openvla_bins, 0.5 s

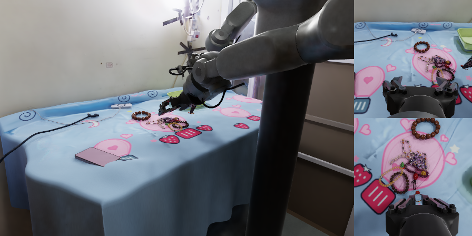R 64 -30 1053, -31 88 36, 12 -34 93, 17. L -25 -21 856, -44 33 84, 83 -21 52, 89. Camera 391, 0 -94 -35

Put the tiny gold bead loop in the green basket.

128 95 154 128 128 128 29 128 128 128 128 128 128 255
